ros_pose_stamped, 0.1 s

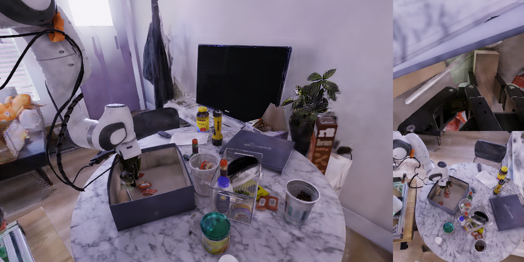R 437 201 18, 0 0 -100, 86 51 0, 26. Camera 140 -434 571, 67 59 -45, 65 -76 -4
pose: {position: {x: 0.4374, y: 0.2008, z: 0.0181}, orientation: {x: -0.496, y: -0.869, z: 0.000, w: 0.000}}
gripper: {position: 0.0256}

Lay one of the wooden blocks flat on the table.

pose: {position: {x: 0.4368, y: 0.2001, z: 0.0207}, orientation: {x: -0.496, y: -0.869, z: 0.001, w: 0.001}}
gripper: {position: 0.0000}
